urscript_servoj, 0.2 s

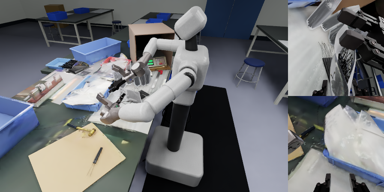R joints 87 10 -107 -92 109 6 -53, 519 134 173, 73 40 -55, 49 -87 3, 35. L joints -67 56 102 -75 -105 29 -58, 428 123 113, 6 -98 -20, -41 -20 89, 44. Camera 17 951 818, 22 -76 -61, -96 -28 0
servoj([1.5193, 0.1682, -1.8683, -1.6082, 1.9111, 0.1120, -0.9221]) # right
rq_move(128) # right
servoj([-1.1714, 0.9728, 1.7763, -1.3070, -1.8293, 0.5044, -1.0141]) # left
rq_move(95) # left

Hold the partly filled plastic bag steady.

servoj([1.5946, 0.2913, -1.8246, -1.7432, 1.9653, 0.1504, -0.9497]) # right
servoj([-1.1752, 0.9840, 1.7756, -1.3204, -1.8221, 0.4941, -1.0101]) # left
rq_move(255) # left
